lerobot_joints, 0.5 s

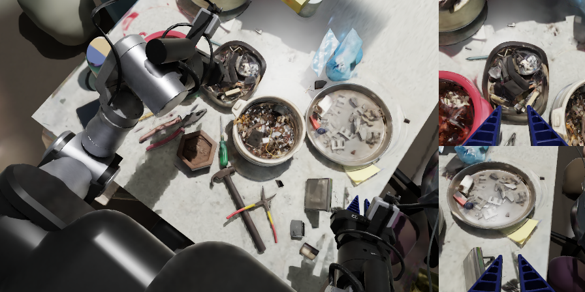R joints 7 -25 10 -143 -12 72 -83, 369 -198 171, 76 17 -63, 28 -96 8, 19. L joints -16 21 5 -132 16 101 69, 420 259 198, 62 1 -78, 9 -99 7, 30. Camera 163 44 889, 15 12 -98, 61 -79 0
{"right_j1.pos": 7.2, "right_j2.pos": -24.8, "right_j3.pos": 9.8, "right_j4.pos": -143.5, "right_j5.pos": -12.4, "right_j6.pos": 71.8, "right_j7.pos": -82.8, "right_grip.pos": 18, "left_j1.pos": -16.3, "left_j2.pos": 20.6, "left_j3.pos": 5.0, "left_j4.pos": -132.0, "left_j5.pos": 16.2, "left_j6.pos": 101.1, "left_j7.pos": 69.2, "left_grip.pos": 29}

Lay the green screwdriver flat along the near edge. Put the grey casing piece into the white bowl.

{"right_j1.pos": 0.0, "right_j2.pos": -28.7, "right_j3.pos": 13.5, "right_j4.pos": -146.2, "right_j5.pos": -21.1, "right_j6.pos": 95.2, "right_j7.pos": -82.2, "right_grip.pos": 18, "left_j1.pos": -40.6, "left_j2.pos": 46.2, "left_j3.pos": -36.1, "left_j4.pos": -126.7, "left_j5.pos": 30.8, "left_j6.pos": 109.0, "left_j7.pos": 7.7, "left_grip.pos": 29}
